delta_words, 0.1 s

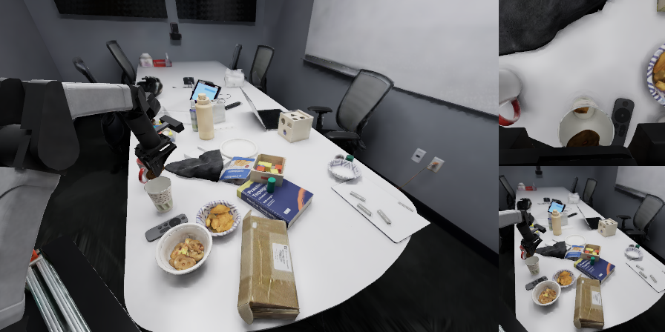R -302 411 511, 14 97 19, 78 0 -63, 38. Camera 580, 2 59 80, 100 -4 0

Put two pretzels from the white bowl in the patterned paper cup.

R right 1 down 10 near 3 tipnear 1 ccw 1 close 2
